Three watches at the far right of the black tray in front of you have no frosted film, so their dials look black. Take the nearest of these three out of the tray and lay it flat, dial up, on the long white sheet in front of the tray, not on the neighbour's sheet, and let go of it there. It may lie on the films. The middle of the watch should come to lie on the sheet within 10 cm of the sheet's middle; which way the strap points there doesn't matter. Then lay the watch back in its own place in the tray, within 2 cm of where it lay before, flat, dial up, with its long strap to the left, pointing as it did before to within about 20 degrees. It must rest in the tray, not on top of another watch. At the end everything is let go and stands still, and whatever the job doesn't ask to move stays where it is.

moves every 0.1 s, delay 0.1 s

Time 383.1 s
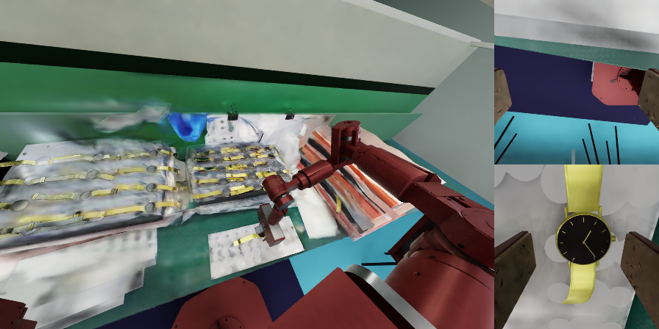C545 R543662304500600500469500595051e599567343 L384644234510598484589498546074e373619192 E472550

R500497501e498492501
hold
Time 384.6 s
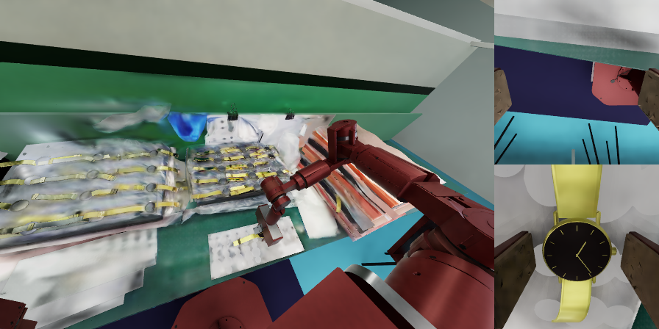C545 R543668305500600499467501594051e597567344 L384644234510598484589498546074e373619192 E472550

R500500500500499500476
R500500500501500500490
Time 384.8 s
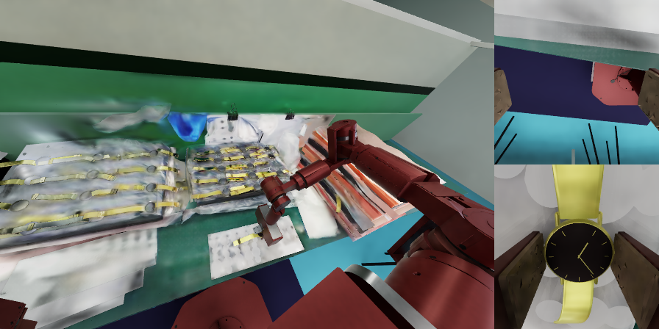C545 R543668305500600499466500594038e597567344 L384644234510598484589498546074e373619192 E472550

R500500500500500500490
R500500500500500500490
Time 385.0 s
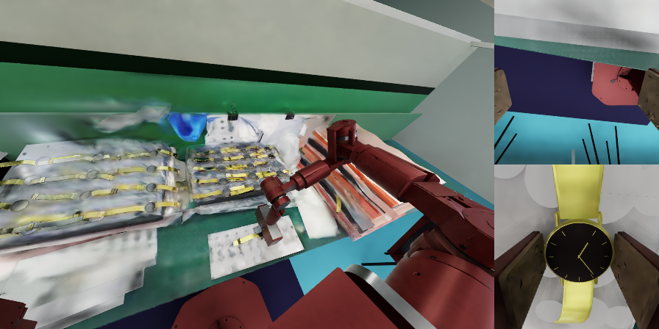C545 R543668305500600500466500594038e596567344 L384644234510598484589498546074e373619192 E472550

R500493500
R500485501
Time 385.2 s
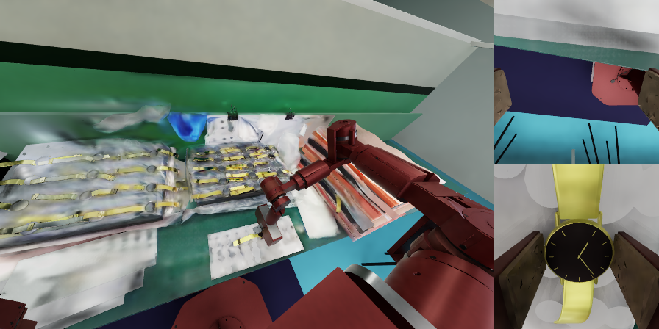C545 R543668305500600500466500594038e596566344 L384644234510598484589498546074e373619192 E472550

R501475504
R502468507
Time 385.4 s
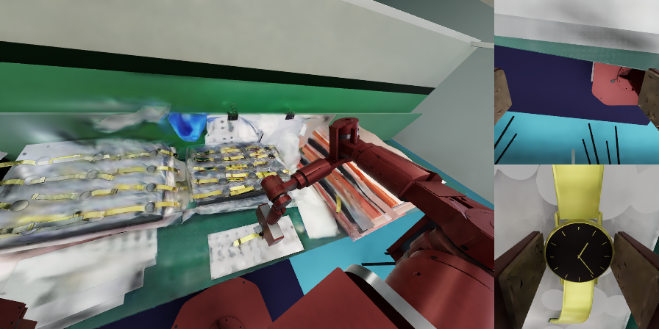C545 R543664305500600499466501594038e597564344 L384644234510598484589498546074e373619192 E472550

R505463518
R508461529e525460499
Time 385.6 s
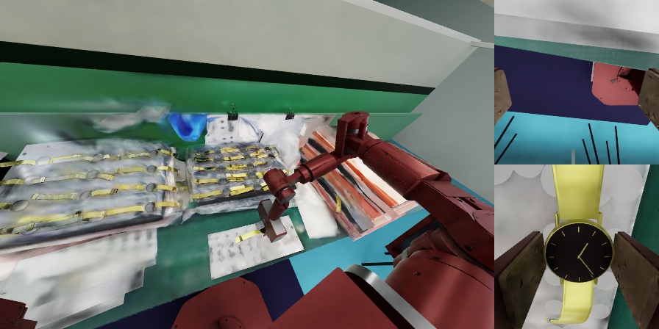C545 R544656307500600499466501594038e600558344 L384644234510598484589498546074e373619192 E472550

R509461533500502500490e528461496
R510462534501503500490
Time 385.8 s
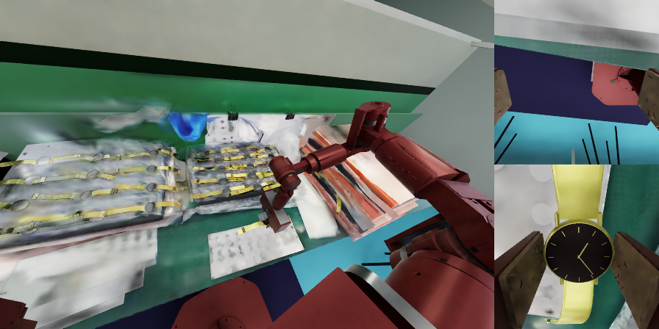C545 R546648314500600499466501594038e605550344 L384644234510598484589498546074e373619192 E472550

R510462533
R510462533500502500490
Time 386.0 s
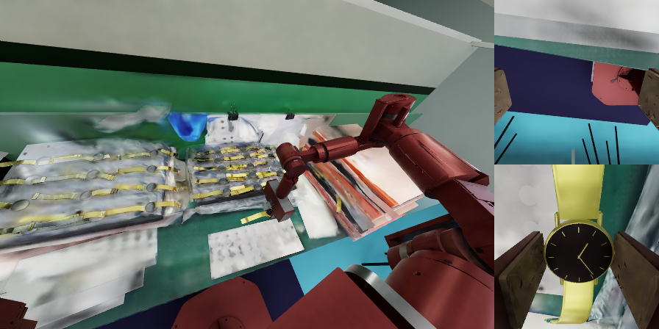C545 R548640321500600500467500594038e612544343 L384644234510598484589498546074e373619192 E472550

R509465530500503501490
R509468528
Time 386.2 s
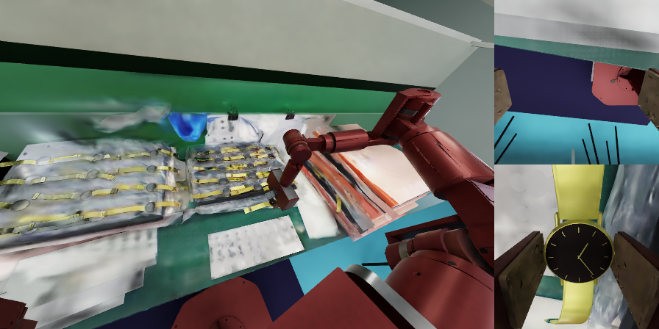C545 R550632328500600500468500595038e617539341 L384644234510598484589498546074e373619192 E472550

R508473523
R506478518500502500490
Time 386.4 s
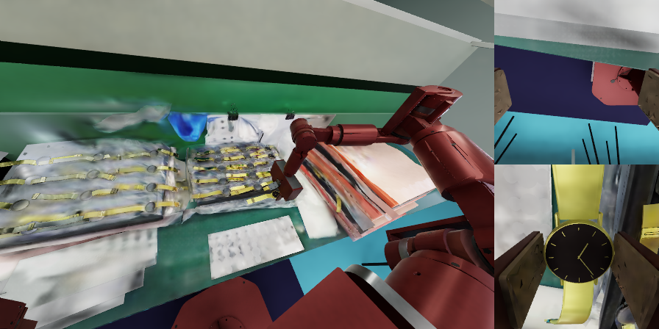C545 R552625334500600500469500595038e621537339 L384644234510598484589498546074e373619192 E472550

R503489510
R501497503
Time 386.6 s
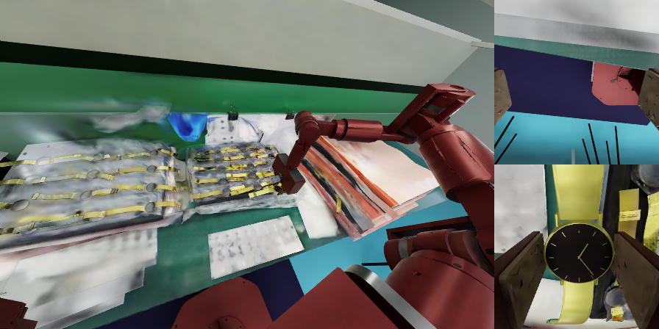C545 R553621337500600500471500596038e623535338 L384644234510598484589498546074e373619192 E472550

R500500500
hold
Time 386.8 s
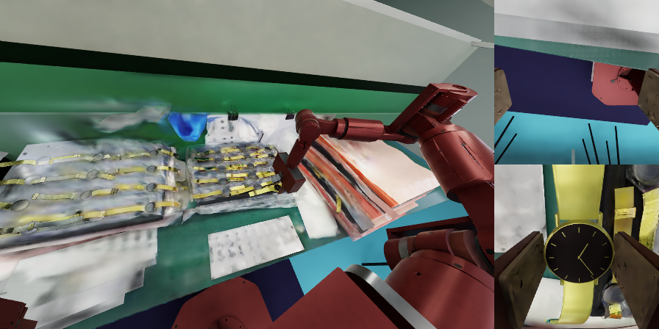C545 R553621338500600500471500596038e623535338 L384644234510598484589498546074e373619192 E472550

hold
R498499505e498501501
R493498519502499501490e497506502
R489498536504498502490e495513504
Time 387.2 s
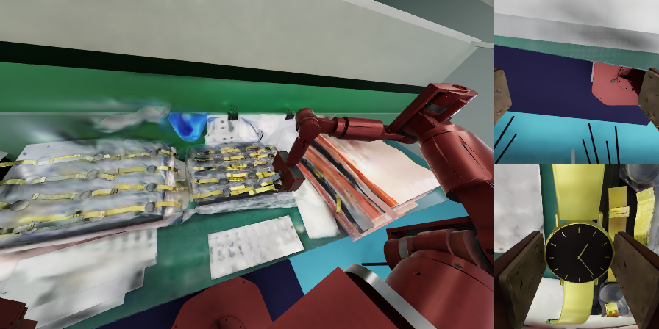C545 R552620340499600501471499596038e623536338 L384644234510598484589498546074e373619192 E472550

R488498549505498503490e494518505
R492499558504498502490e493522505
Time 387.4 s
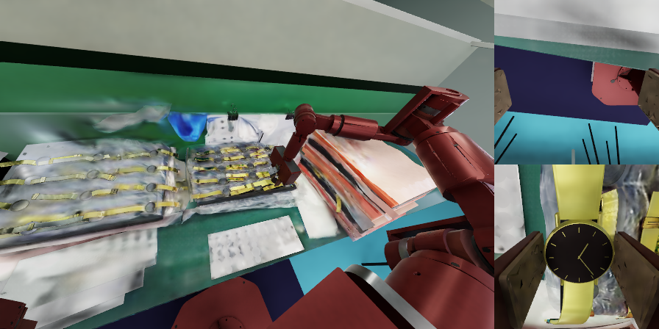C545 R549620350497600504469495595038e622539339 L384644234510598484589498546074e373619192 E472550

R500501563503499501490e492525506
R509506561e493527504
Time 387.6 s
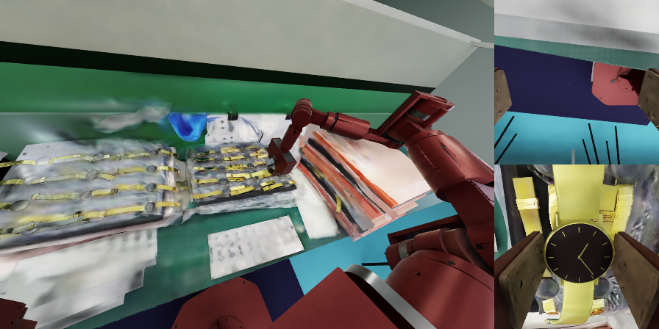C545 R548619363495600507467492594038e620544340 L384644234510598484589498546074e373619192 E472550

R519511555499502499490e493527503
R527515546497503498490e493526502
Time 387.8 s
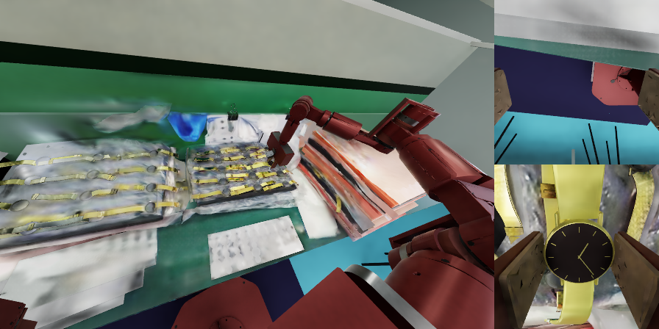C545 R551620377495600508467491594038e619550341 L384644234510598484589498546074e373619192 E472550

R531518536496503498490e495524501
R530520524495503497490e496520500
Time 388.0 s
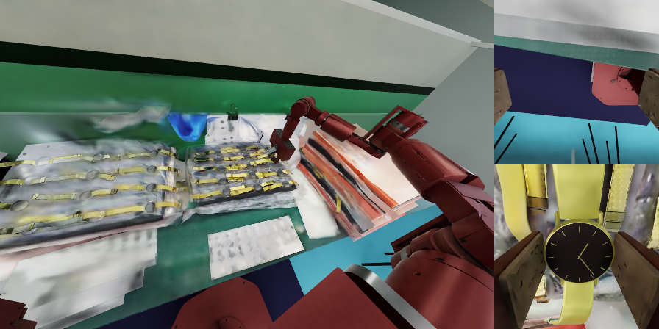C545 R557624386497600506468494594038e617555341 L384644233510598484589498546074e373619192 E472550

R525517514495502498490e497515500
R515510506497501499490e499509499
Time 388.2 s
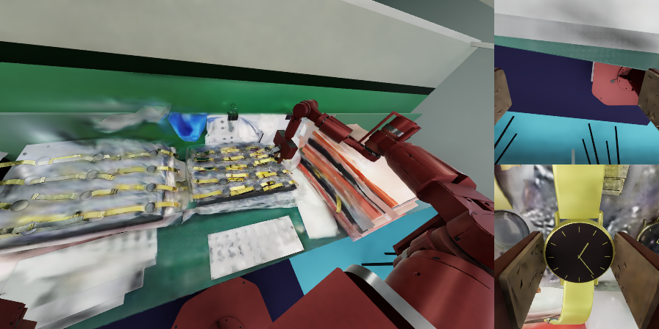C545 R564628391499600502470498595038e617559341 L384644233510598484589498546074e373619192 E472550

R505504502e500503500
hold
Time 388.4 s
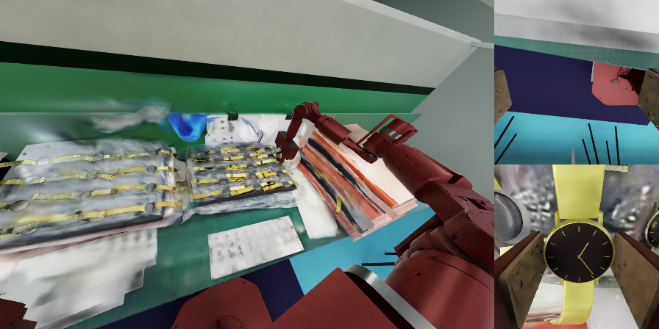C545 R566629392500600500470500596038e616560341 L384644233510598484589498546074e373619192 E472550

hold
hold
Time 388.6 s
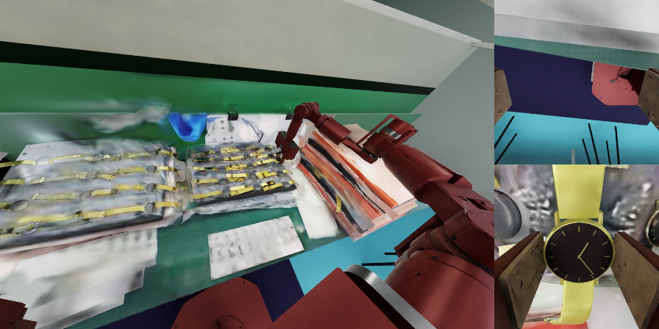C545 R566630392500600500471500596038e616560341 L384644233510598484589498546074e373619192 E472550

hold
R500505500
R500510500
R500512500
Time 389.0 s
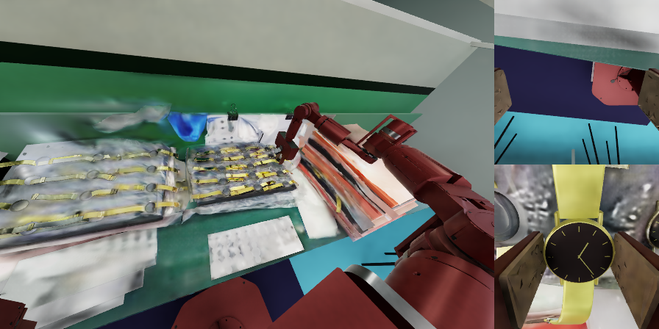C545 R566631392500600501471499596038e616561341 L384644233510598484589498546074e373619192 E472550

R500512500
R500510500
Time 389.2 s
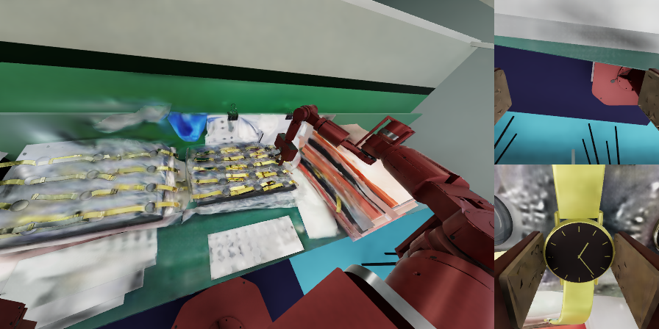C545 R566633392500600501471499596038e616562341 L384644233510598484589498546074e373619192 E472550

R500509500
R500507500
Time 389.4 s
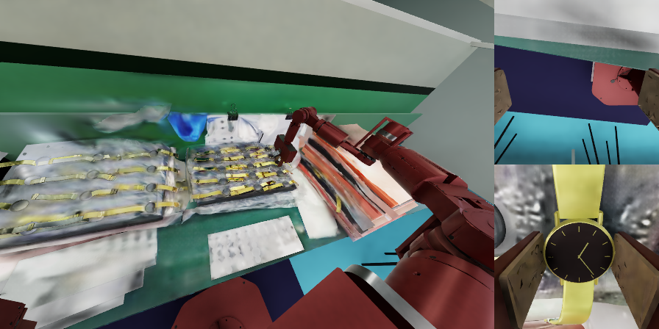C545 R566636392500600500471499596038e616563341 L384644233510598484589498546074e373619192 E472550

R500506500
R500504500
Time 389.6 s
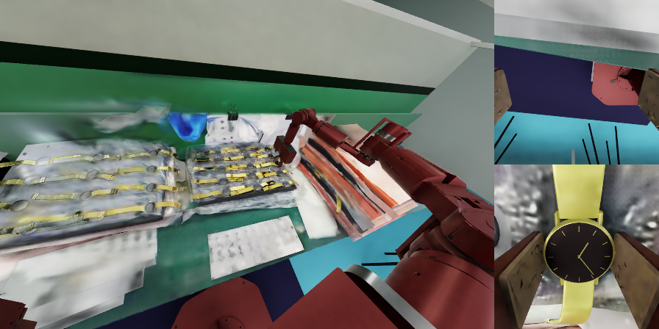C545 R566637392500600500471499596038e616564341 L384644233510598484589498546074e373619192 E472550

R500502500
R500501500500500500514
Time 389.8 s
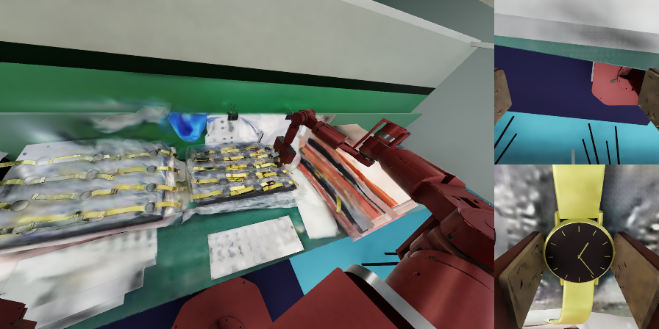C545 R566638392500600500471499596038e616564341 L384644233510598484589498546074e373619192 E472550

R500501500500500500514
hold
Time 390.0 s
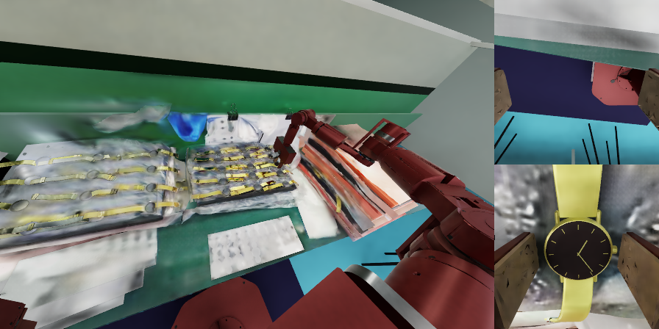C545 R566638392500600500471499596049e616564341 L384644233510598484589498546074e373619192 E472550

hold
hold
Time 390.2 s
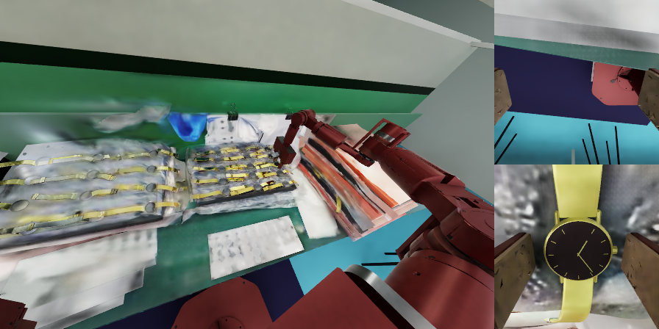C545 R566638392500600500471499596051e616564341 L384644233510598484589498546074e373619192 E472550

hold
R500493500
R500487500
R500479499
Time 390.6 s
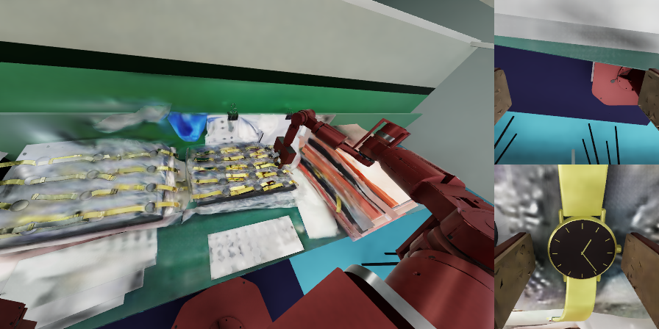C545 R566637392500600500470500596051e616564341 L384644233510598484589498546074e373619192 E472550

R501473497
R503467490500500500523
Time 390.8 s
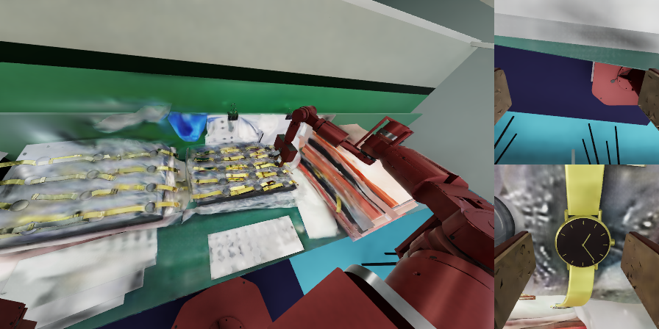C545 R566632391500600500470500595051e617562341 L384644233510598484589498546074e373619192 E472550

R505464483500500500523
R506467481
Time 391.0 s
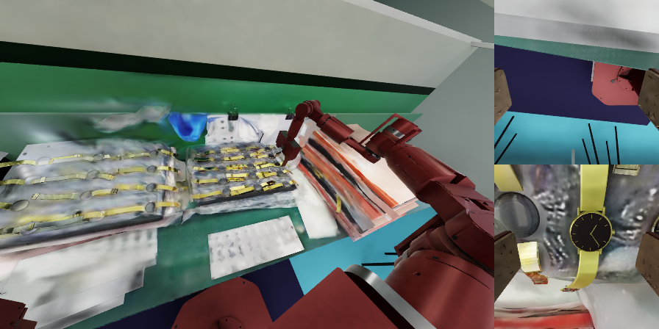C545 R567625388500600500470500595072e619559341 L384644233510598484589498546074e373619192 E472550

R506470481
R505476484
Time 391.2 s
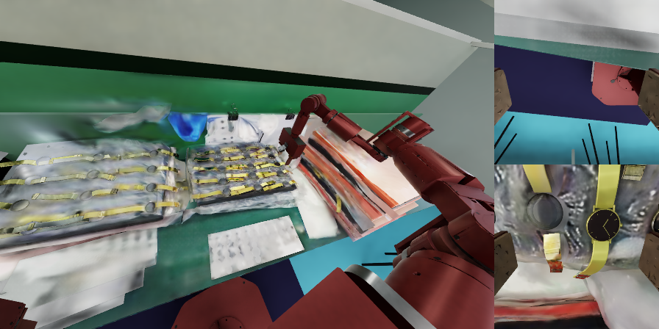C545 R568618384500600500470500595074e622556340 L384644233510598484589498546074e373619192 E472550

R504480488
R502489494
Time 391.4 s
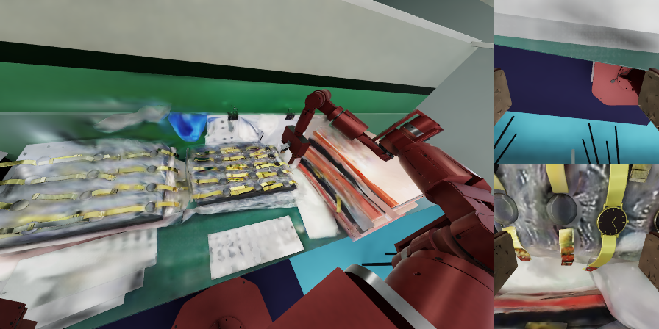C545 R569613381500600500470500595074e624554339 L384644234510598484589498546074e373619192 E472550

R501497499
hold
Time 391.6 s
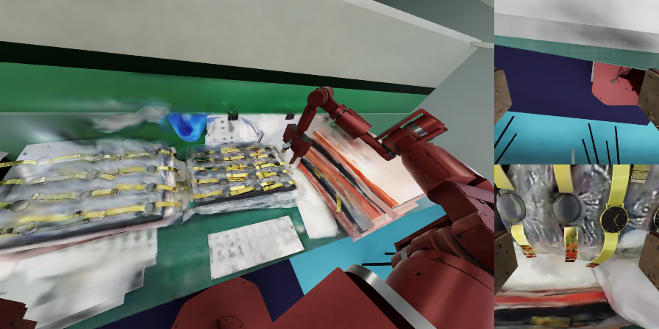C545 R569611380500600500470500595074e625553339 L384644234510598484589498546074e373619192 E472550

hold
hold
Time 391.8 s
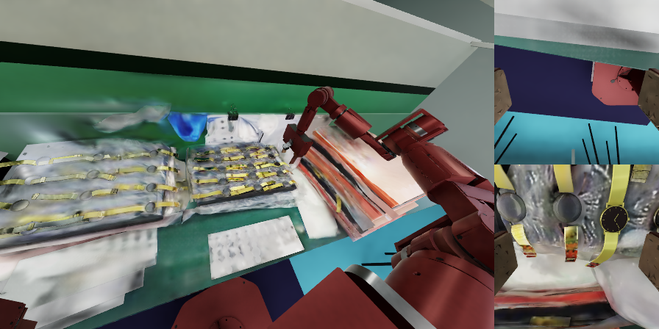C545 R569611380500600500470500595074e625553339 L384644234510598484589498546074e373619192 E472550

hold
hold
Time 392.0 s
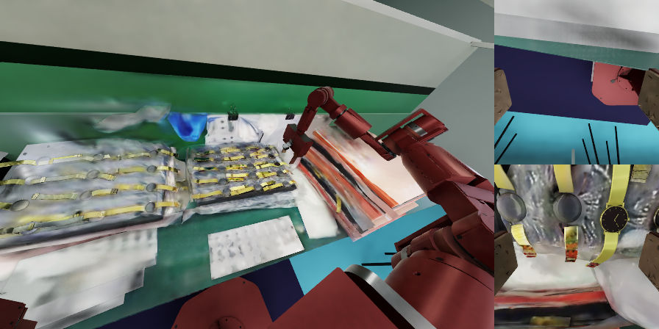C545 R569611380500600500470500595074e625553339 L384644234510598484589498546074e373619192 E472550

hold
hold
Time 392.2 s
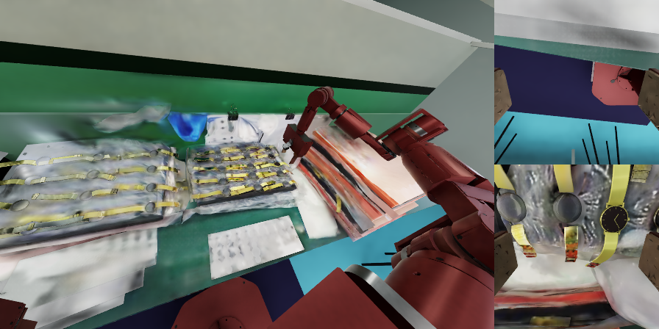C545 R569611380500600500470500595074e625553339 L384644234510598484589498546074e373619192 E472550

hold
hold
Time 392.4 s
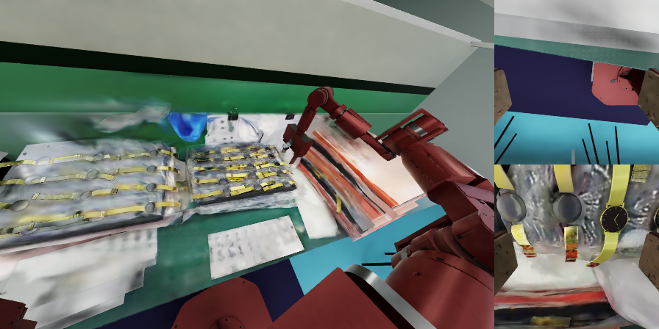C545 R569611380500600500470500595074e625553339 L384644234510598484589498546074e373619192 E472550

hold
hold
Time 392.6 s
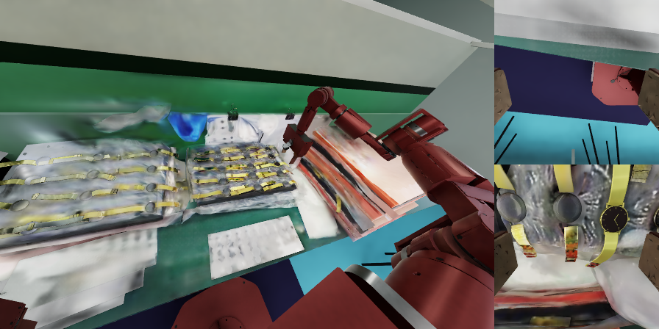C545 R569611380500600500470500595074e625553339 L384644234510598484589498546074e373619192 E472550

hold
hold
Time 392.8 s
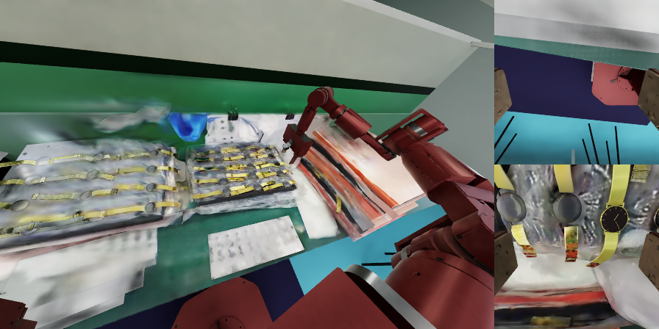C545 R569611380500600500470500595074e625553339 L384644234510598484589498546074e373619192 E472550

done
